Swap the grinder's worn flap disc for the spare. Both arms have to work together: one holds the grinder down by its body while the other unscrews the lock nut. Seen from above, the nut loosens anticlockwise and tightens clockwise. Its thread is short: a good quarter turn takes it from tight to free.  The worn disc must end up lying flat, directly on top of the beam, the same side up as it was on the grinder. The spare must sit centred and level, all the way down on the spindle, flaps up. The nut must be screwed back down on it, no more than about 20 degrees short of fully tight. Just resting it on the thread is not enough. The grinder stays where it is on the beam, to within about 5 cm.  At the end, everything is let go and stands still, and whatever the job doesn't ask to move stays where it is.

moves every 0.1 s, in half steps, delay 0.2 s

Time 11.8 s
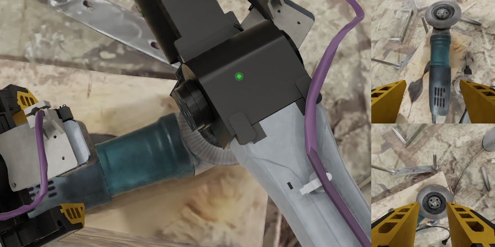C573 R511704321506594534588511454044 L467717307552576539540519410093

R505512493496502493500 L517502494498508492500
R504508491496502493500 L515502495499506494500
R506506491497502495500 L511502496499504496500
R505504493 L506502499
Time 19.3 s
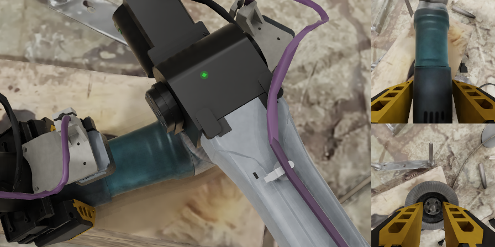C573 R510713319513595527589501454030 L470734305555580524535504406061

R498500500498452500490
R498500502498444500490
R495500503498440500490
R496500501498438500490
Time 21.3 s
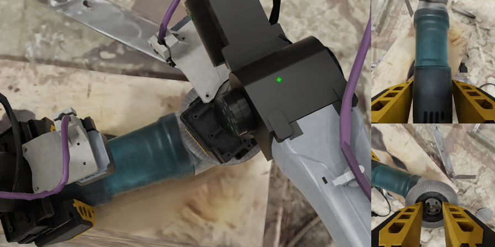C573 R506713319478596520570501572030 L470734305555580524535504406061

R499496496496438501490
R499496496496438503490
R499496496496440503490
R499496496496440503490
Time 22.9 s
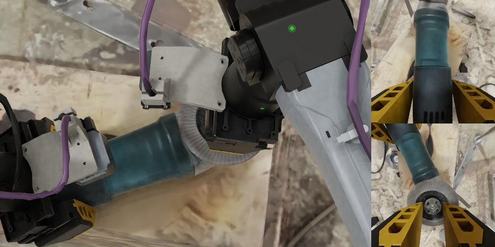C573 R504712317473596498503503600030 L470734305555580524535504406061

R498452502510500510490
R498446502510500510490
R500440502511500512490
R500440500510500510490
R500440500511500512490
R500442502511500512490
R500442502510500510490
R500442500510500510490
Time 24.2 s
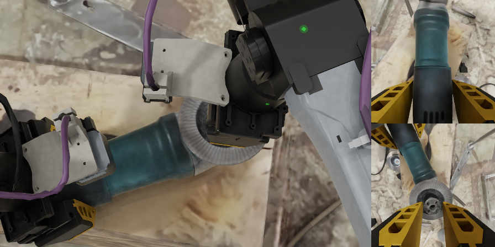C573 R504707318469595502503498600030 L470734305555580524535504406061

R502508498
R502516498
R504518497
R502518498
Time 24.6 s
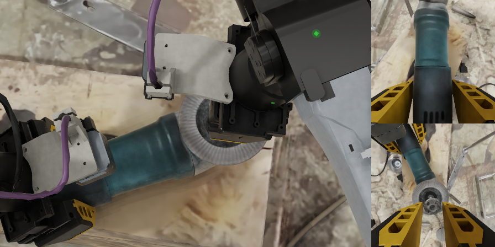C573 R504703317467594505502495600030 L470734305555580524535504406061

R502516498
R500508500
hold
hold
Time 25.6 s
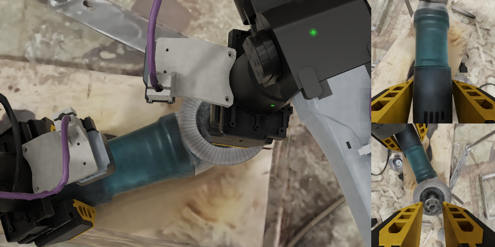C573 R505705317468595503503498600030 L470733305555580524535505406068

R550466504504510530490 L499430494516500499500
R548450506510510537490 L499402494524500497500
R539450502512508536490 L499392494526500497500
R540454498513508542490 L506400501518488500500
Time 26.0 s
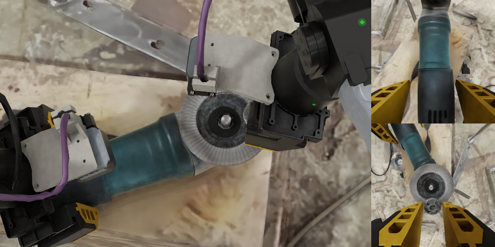C573 R514707317461592499510505599030 L470730307555578528535509407078

R547460488513508544490 L516414509507476503500
R531468490512504536490 L513438512501476504500
R531462490518506537490 L511448524497464505491
R532462485520506539490 L506458529491454508491
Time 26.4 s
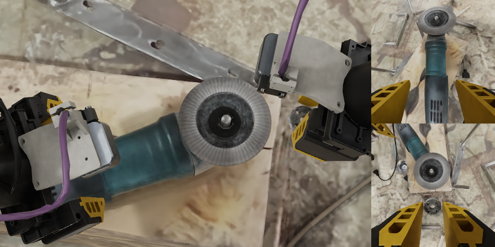C573 R526704314447584504518507598030 L474718307556575536537517409078

R529468473518504537490 L514462536488446509489
R529464482519504533490 L519466541487442507493
R509468496519500525490 L516482539483438506490
R492474502514496518490 L511498534479436506493
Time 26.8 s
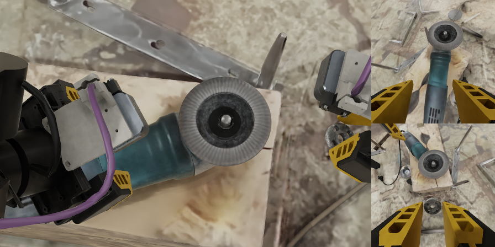C573 R535701309434574512524506597030 L480712312548576544553515416064

R485478505511496512490 L511498532483434506491
R486482503508496509490 L513492532485432505494
R488484502506496507490 L512486530490432502491
R490484500505496505490 L512484530492432500493
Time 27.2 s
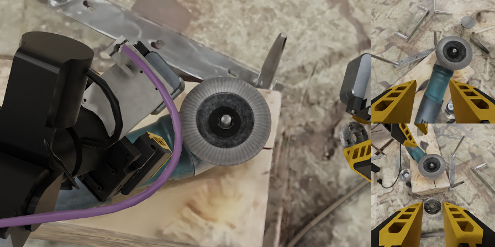C573 R536700309431570515524503597030 L486712316539579548570509429054

R490486500505498505490 L496488521494446501500
R492488500 L494488520496450503494
R494490499 L492486518498452502494
R496496499 L495486517498454502500
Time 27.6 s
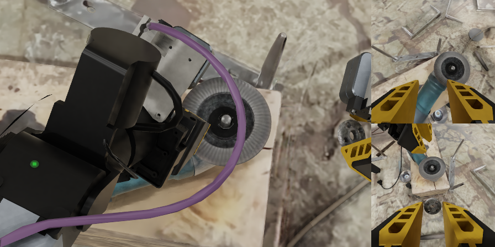C573 R535699309429569516524502597030 L493711318530580553584504446045

R498502498 L493488514499464504500
R498506498 L486494511499468504495
R498506498 L482500512497470507495
R500504498 L484504512498472509500
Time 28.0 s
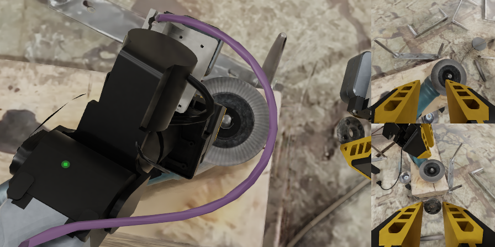C573 R535698309428568517523500597030 L497710320524579556592501460039

L488506511498474509500
L488506509500474508500
L485502507500476508500
L479496508502480508500
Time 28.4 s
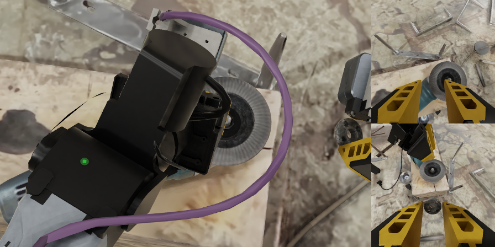C573 R535698309428568516523501597030 L498712320520580556594499467037

L477490509502484508500
L475488509502486510500
L477488509502488510500
L477490509502490510500
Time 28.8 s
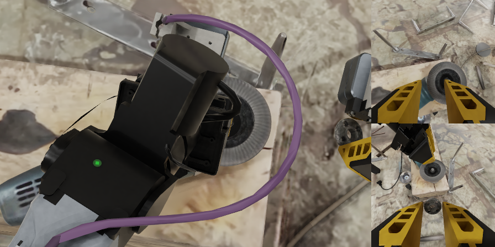C573 R535698309428568516523501597030 L499713320518581556596499471037

L479494506502492508500
L482500502500494508500
L488502500499496504500
L492500502
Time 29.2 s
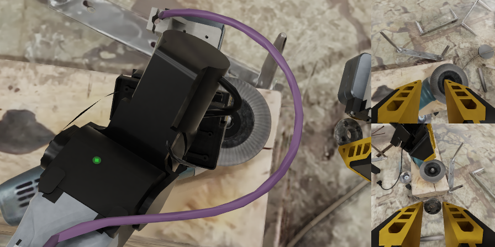C573 R535698309428568516523501597030 L497711321514580558597502474037

L496500503
hold
hold
L508508498498502500500
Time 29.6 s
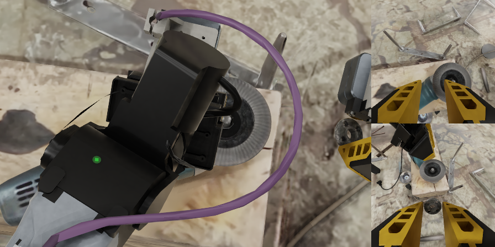C573 R535698309428568516523501597030 L496711321512581558597503476037

L513516495
L513522495496502503500
L507526496495502503500
L507518496
L507516496
L507512496498502500500
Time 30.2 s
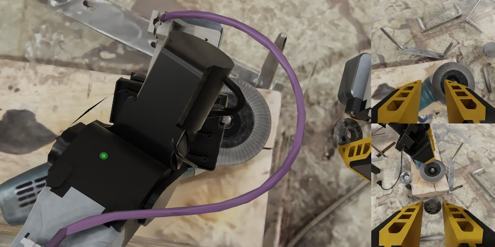C573 R535698309428568516523501597030 L496715321510583555597504476037

L507512496
L507518496496502503500
L507522496
L507518496
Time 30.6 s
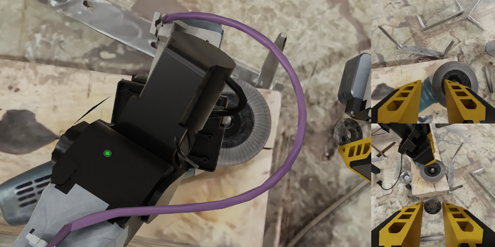C573 R535698309428568516523501597030 L496716321510583555597505476037

L507512494
L505508495
L507506494
L507506494
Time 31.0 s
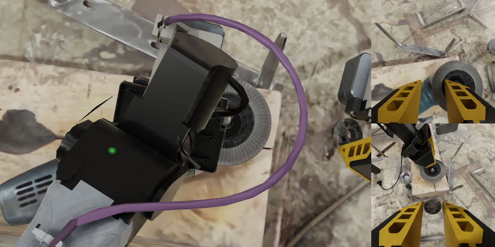C573 R535698309428568516523501597030 L496719321509584554597505475037

L505506495
L505506495
L505506497
L504506497
L502504500
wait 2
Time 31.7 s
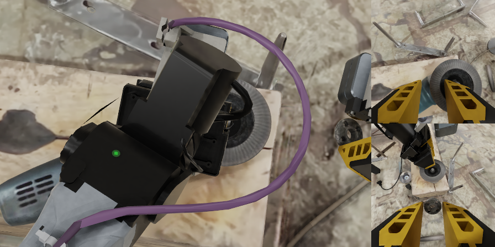C573 R535698309428568516523501597030 L497719320509584553597505475037

hold
hold
hold
L500500500498500500463
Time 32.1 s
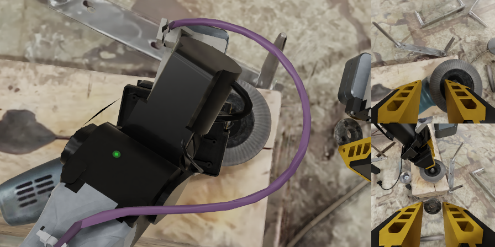C573 R535698309428568516523501597030 L497719320510584554597505475037

L500500500498500500463
L498500498498500500484
L498500498498500500484
L498500498498500500484
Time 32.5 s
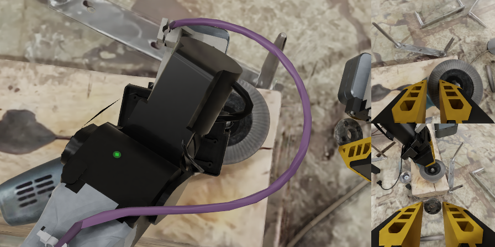C573 R535698309428568516523501597030 L497719320510584554597505475017

L498492498
L498482498502500500490
L498472500504500497490
L498462500505500497490
L498444500509500494490
L498426500512500491490
L472418512513506493490
L448410523511512496490
L453412520511512496490
L428418525508514498490
L402426531507514505490
L379434536504516509490
L383440528505510513490
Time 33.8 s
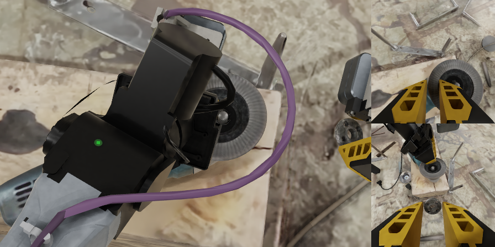C573 R535698309428568516523501597030 L497718322518584551594501466017

L369456517500510518490
L358476505494512522490
L352488494488518523490
L374490485486514521490
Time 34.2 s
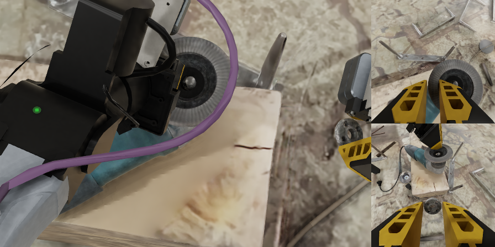C573 R535698309428568516523501597030 L488713330524581554591500459017

L376494475484518520490
L366504467480520521490
L351508470479520519490
L374512465479516517490
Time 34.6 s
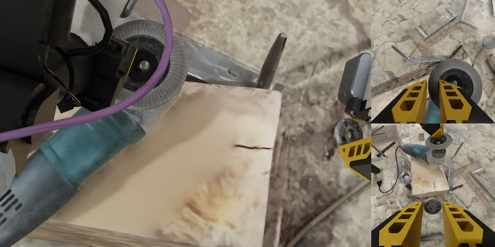C573 R535698309428568516523501597030 L477710335527580553588502452017

L386522454476518513490
L412520461485524505490
L434510477493532497490
L454530485498532490490
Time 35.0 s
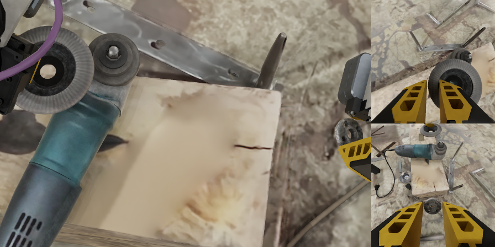C573 R535698309428568516523501597030 L451713333520587546586507450017

L463552489500528490490
L484552491501522487490
L505562495506520489490
L515556505510516488490
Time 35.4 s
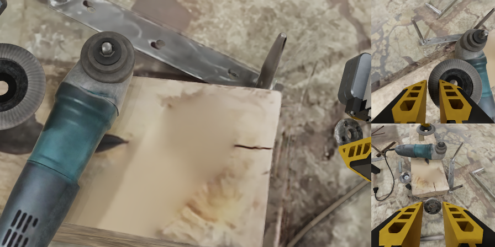C573 R535698309428568516523501597030 L442718331523588542582505443017

L516548509512512489490
L515536511512510489490
L512528510512508489490
L515528505510508490490
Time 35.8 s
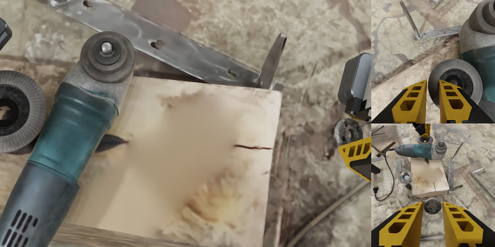C573 R535698309428568516523501597030 L442729329525588541580504440017

L516526501506508491490
L516520501504508489490
L515514505504508489490
L515512505502508489490
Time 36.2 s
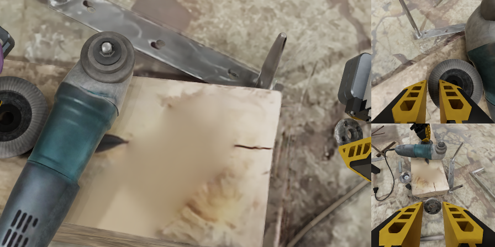C573 R535698309428568516523501597030 L441734329525587542580506440016

L516514501500508490490
L516516501500508490490
L516512501500508490490
L515506501502508489490
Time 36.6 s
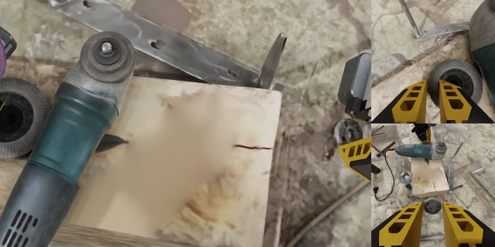C573 R535698309428568516523501597030 L441737330525587542580505440016

L516504501502508489490
L516504501502508489490
L516502501502508489490
L516502501502508489490
L515504501502508489490
L514502499502508491490
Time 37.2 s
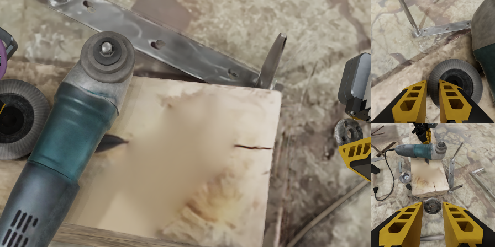C573 R535698309428568516523501597029 L441737330526587541580505440016

L512502498501506494490
L508502498499504496516
L505502497499502496516
L504502497499502496514
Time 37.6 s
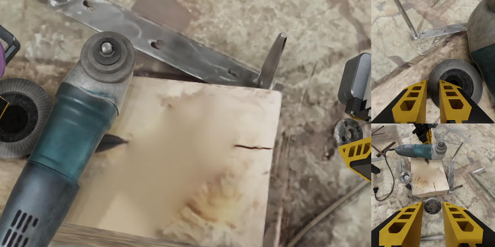C573 R535698309428568516523501597029 L443738330529586542578503438017

hold
hold
L497502496
L497502496
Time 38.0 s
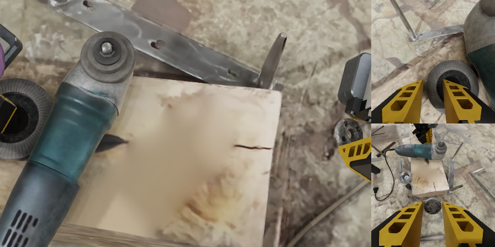C573 R535698309428568516523501597029 L444738330532585541578502437031

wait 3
L496482501504498501500
L496464503509498502500
L496436503515498503500
L497410505521498502500
L499384504525498503500
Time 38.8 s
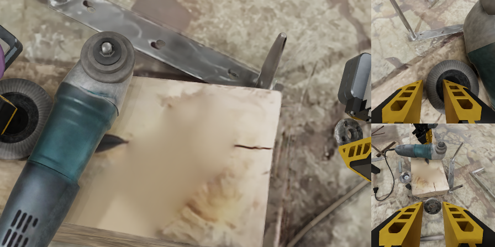C573 R535698309428568516523501597029 L444738330532585541577501437031

L501366506529496504500
L522378489517490505514
L541400473501482506514
L558434453483474508522
